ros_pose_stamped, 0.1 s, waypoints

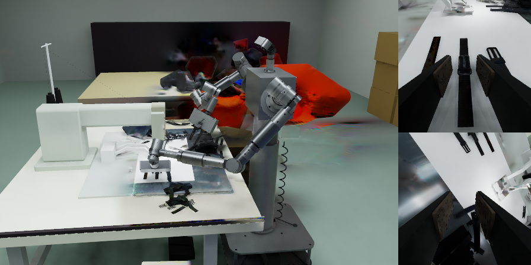R 350 -55 126, 47 13 -87, 77 -55 33, 30. L 557 102 20, -2 -81 -59, -100 2 0, 34. Camera 504 1777 839, -9 -93 -34, -99 10 0
right_pose: {position: {x: 0.3497, y: -0.0550, z: 0.1261}, orientation: {x: 0.846, y: 0.470, z: 0.245, w: 0.059}}
right_gripper: {position: 0.0301}
left_pose: {position: {x: 0.5574, y: 0.1017, z: 0.0197}, orientation: {x: 0.624, y: -0.638, z: 0.315, w: 0.323}}
left_gripper: {position: 0.0341}

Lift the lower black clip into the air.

right_pose: {position: {x: 0.3495, y: -0.0549, z: 0.1259}, orientation: {x: 0.846, y: 0.471, z: 0.241, w: 0.062}}
right_gripper: {position: 0.0296}
left_pose: {position: {x: 0.5567, y: 0.1046, z: 0.0364}, orientation: {x: 0.624, y: -0.638, z: 0.313, w: 0.325}}
left_gripper: {position: 0.0343}
